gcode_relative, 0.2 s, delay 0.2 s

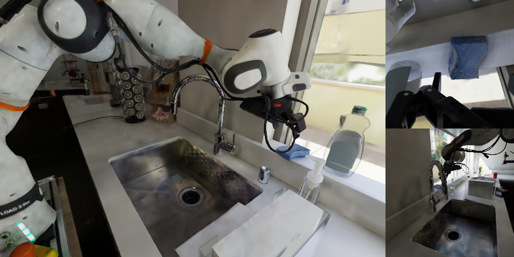R 760 -368 209, 45 -14 -88, 30 95 0, 85. Camera 153 -600 475, 57 71 -41, 78 -63 0

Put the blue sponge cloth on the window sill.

G91 G1 X0.0 Y0.0 Z0.0 A0.0 B0.0 C0.0 S84.5
